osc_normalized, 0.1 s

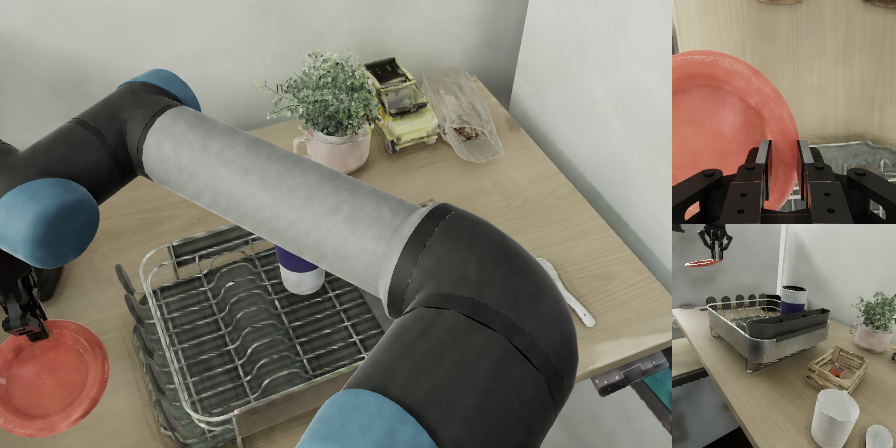R 545 469 280, 0 0 -100, 100 -9 0, 16. Camera -48 353 972, 63 -28 -73, -40 -92 0

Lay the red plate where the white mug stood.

[0.039, -0.108, 0.001, 0.003, 0.002, -0.070, 1.00]
